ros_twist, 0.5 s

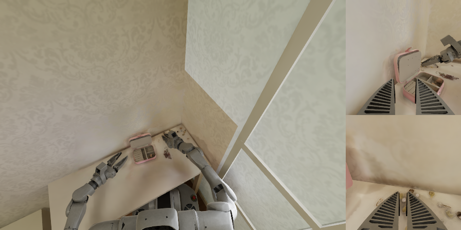R 671 -32 21, 70 47 -54, 55 -83 0, 16. L 481 254 112, 79 -56 -24, -57 -82 0, 46. Camera -80 -51 1214, 63 -4 -78, -8 -100 -1

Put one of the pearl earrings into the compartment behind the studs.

right_twist: {linear: {x: 0.004, y: -0.001, z: -0.010}, angular: {x: 0.00, y: 0.00, z: 0.00}}
right_gripper: {position: 0.017}
left_twist: {linear: {x: 0.000, y: 0.000, z: 0.000}, angular: {x: 0.00, y: 0.00, z: 0.00}}
left_gripper: {position: 0.048}
